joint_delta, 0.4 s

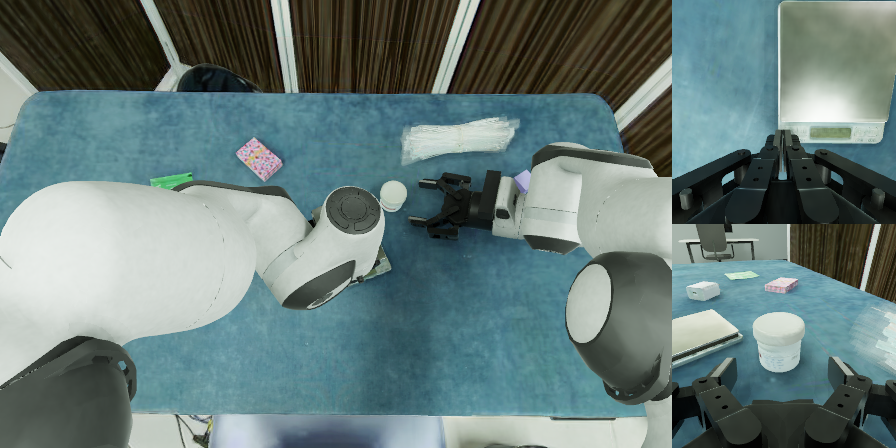R joints -10 47 1 -107 84 108 163, 609 -127 32, 20 93 -31, 98 -21 0, 80. L joints -1 21 -26 -138 23 155 -120, 423 7 37, 0 1 -100, 47 -88 -1, 1. Camera 198 3 850, 39 4 -92, 11 -99 0

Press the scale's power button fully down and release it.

L489522514507512515492499
